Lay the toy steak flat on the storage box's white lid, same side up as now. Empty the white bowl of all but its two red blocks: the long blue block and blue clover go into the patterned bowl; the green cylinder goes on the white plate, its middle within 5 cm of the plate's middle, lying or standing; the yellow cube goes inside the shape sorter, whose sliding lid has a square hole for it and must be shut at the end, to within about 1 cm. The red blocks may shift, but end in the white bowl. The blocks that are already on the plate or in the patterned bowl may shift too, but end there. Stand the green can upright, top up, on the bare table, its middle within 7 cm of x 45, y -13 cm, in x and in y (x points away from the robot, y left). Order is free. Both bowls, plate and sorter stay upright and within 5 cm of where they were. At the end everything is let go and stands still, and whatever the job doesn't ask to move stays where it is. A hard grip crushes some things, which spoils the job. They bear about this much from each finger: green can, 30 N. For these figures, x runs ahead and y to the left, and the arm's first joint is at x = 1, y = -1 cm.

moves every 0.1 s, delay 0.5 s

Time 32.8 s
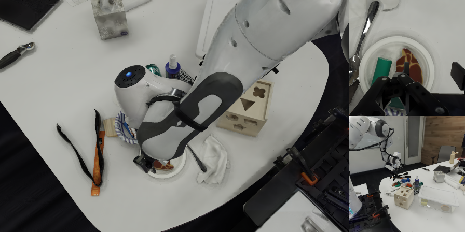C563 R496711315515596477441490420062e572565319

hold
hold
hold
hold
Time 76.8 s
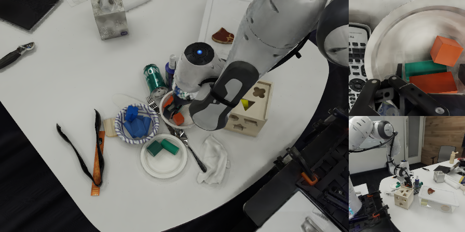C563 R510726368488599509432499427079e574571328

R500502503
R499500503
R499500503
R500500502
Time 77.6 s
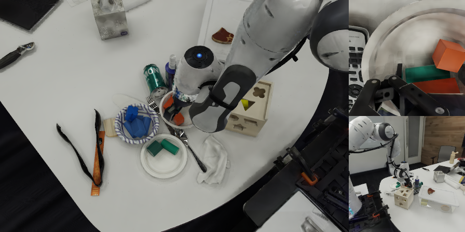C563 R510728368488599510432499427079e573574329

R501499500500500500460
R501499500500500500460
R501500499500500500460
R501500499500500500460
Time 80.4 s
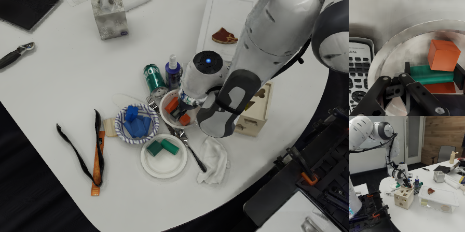C563 R514729366486598512432499427060e573572328

R504496498
R503496499
R501496500
R499496501
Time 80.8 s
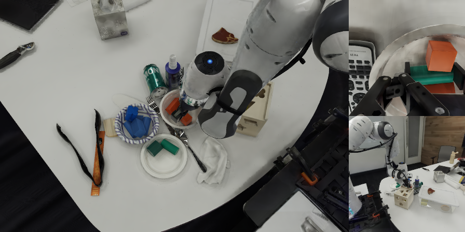C563 R514729366486598511432499427060e573572328

R498497501
R498498501
hold
hold
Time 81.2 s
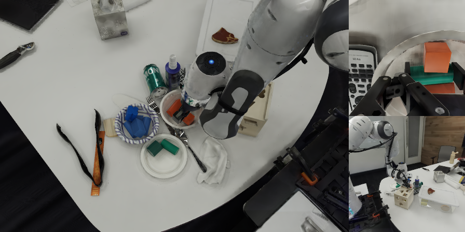C563 R516728365487599511432499427060e573571327

hold
hold
R500494500
R500487499
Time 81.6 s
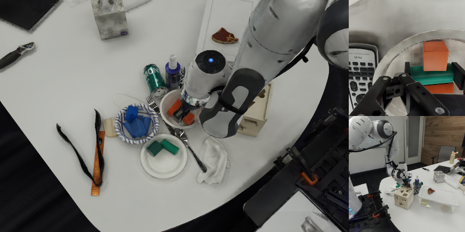C563 R516727365487599511432499427060e574570327

R501480499
R503474498
R504464494500496499490
R504457490501491498490
R502457485502483496490
R500460482503476495490
R499467482504471495490
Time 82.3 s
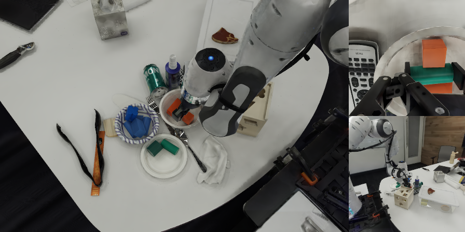C563 R515725365487599511432499427060e575568327

R499472483505470495490
R499476484505469495490
R498478484505469494490
R497479485505468494490
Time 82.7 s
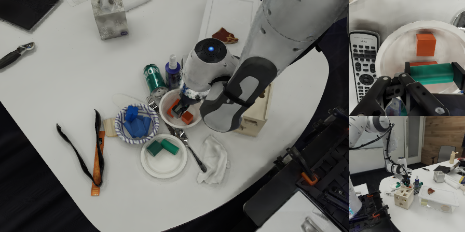C563 R515716364487599511435500424060e577561324

R496480485505468495490
R495481484505468495490
R494483483505468495490
R494486483504468495490
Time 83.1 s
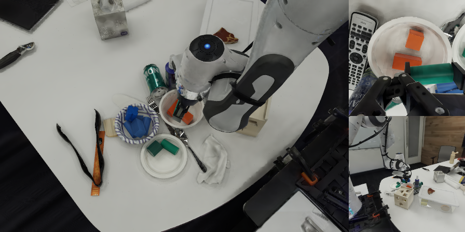C563 R513706357490599511460506409060e581553319

R493487483504468495490
R493490484504469495490
R492492485505469495490
R492495485505469495490
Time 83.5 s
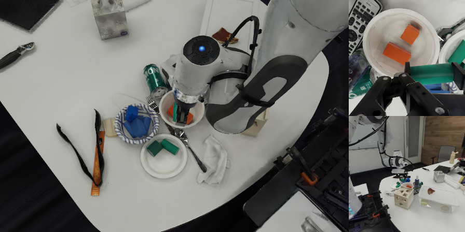C563 R512701353492599513484511402060e583549317

R491497484505468494490
R490500484505468494490
R488502485505468494490
R486504486505468494490
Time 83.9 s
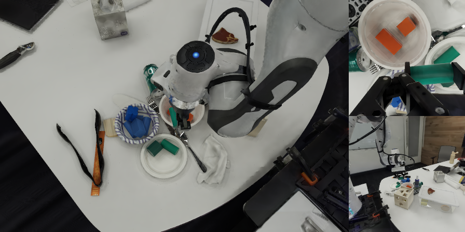C563 R510698347493599514513515402060e584547315

R484507486505469494490
R483511486505469494490
R482515486504469494490
R481521486504468494490
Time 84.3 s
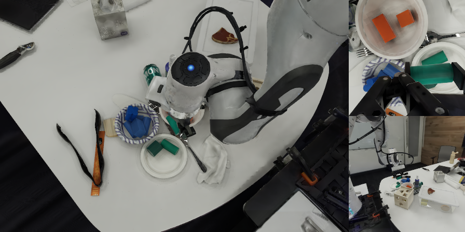C563 R509697341495598517544518412060e584546313

R481525486504468494490
R480528486504469494490
R480530485504469494490
R479531485504469494490
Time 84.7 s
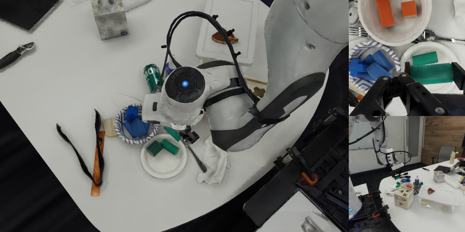C563 R508698336497598521568517428060e583547311

R479532485505469494490
R479533485505469494490
R479534485505468494490
R480535486504469494490
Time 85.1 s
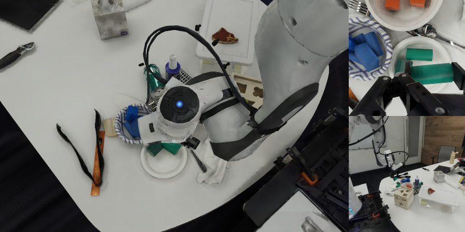C563 R506702331497597524586514451060e579550309

R480536488504471494490
R483530493503478496490
R485529497502484498490
R487528500501489499490
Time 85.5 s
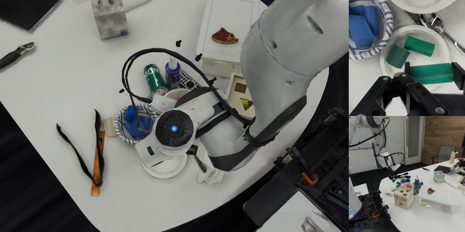C563 R504708327497596527596510474060e575554308

R488527502500491500490
R489526501500493500490
R489523500499493501490
R489521499499494501490
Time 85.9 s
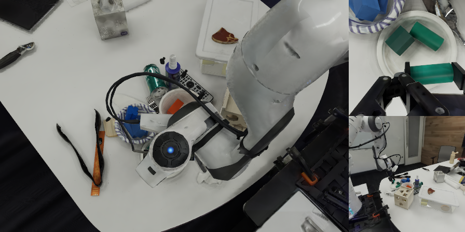C563 R502716322497595530600504500060e570560306

R489520498499494502490
R489520498499495502490
R490521498498495502490
R490519497498496502490
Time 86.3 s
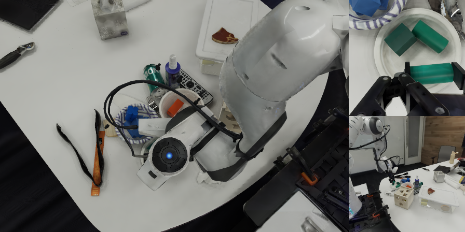C563 R502721323497595532600502504060e568564306

R490516497498496502490
R489513496498496503490
R489512496498496503514
R490511496498496503510
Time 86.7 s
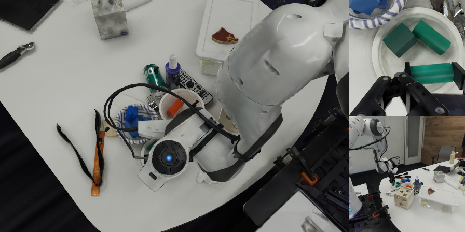C563 R502723323497595532600501506060e567566305

R490511496498496502510
R492511497498497502505
R495508498
R497505499
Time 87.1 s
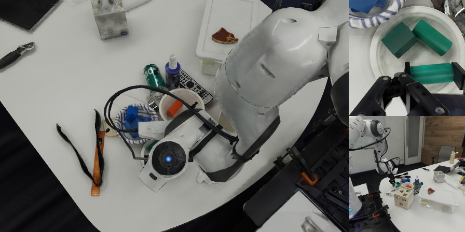C563 R502725324498595533600500506060e566568306

R499502500
hold
R500497500
R501497500
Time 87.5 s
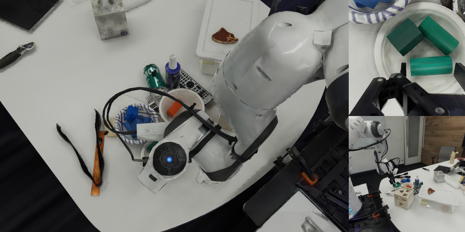C563 R500726323495595531600502509070e565569306

R501498500
R502498500
R502498500
R502498500
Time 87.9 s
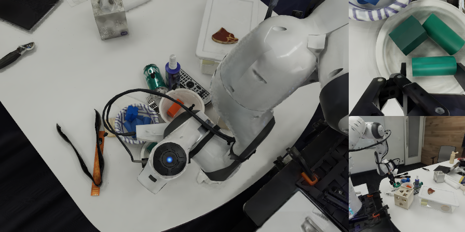C563 R499728323494595531599503510070e565571306

R502498500
R501498499
R501498499
R501498499
R501498499
R501498499
R502498499
R502498499
R502499500
R502499500
R502499500
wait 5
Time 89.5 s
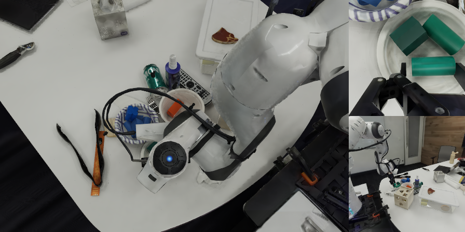C563 R499728323494595530599503510070e565571306

R503489496
R506478492
R505463500499499499500
R503452510498499499500
R501450523497498498518
R501452531497497497518
R502458533496496497516
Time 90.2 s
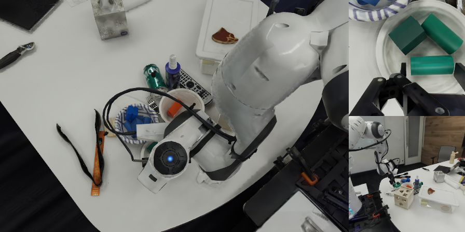C563 R500727322494595530599503510070e566569306

R501464531495496496506
R500468529495496496500
R498469529495495496500
R496470529495495497500
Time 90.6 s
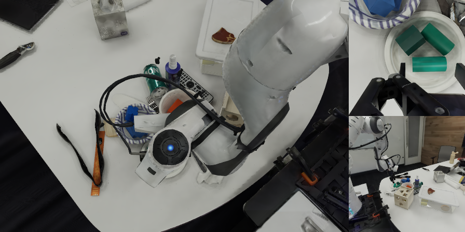C563 R499715325493595529599504511077e571561309

R495470530494495497500
R493471532494495497500
R491472533494495497500
R489474535494495497500
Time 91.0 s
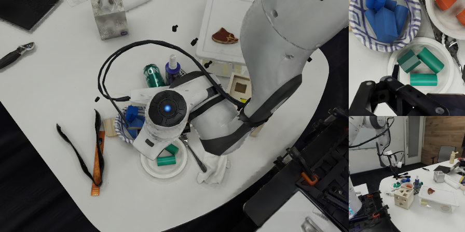C563 R498704334493596526599503513087e578555316

R487475535494496498500
R486477536494496498500
R486479537493495498500
R485481538493495498500
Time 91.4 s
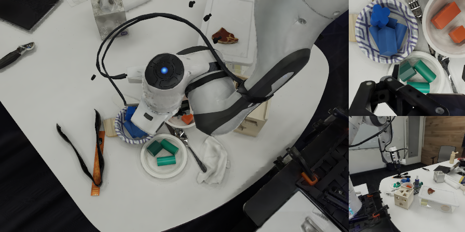C563 R498694345495598521598502518087e585551322

R484483538493495498500
R483487539492495498500
R481491539492495499500
R479497541491495499500
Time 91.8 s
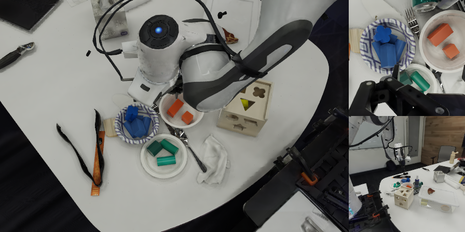C563 R496685357496598518598500521087e589549327

R479501542491495499500
R478506543490496499500
R477509543490496500500
R476515543490496500500
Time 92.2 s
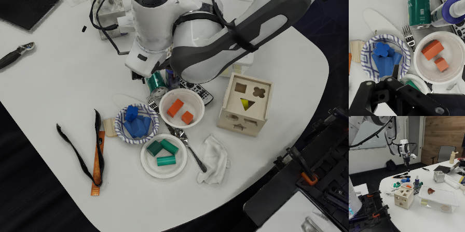C563 R496677369498599515597498525087e593550331

R476521542490495500500
R477532538491496501500
R477540534491496501500
R480550527492497501500
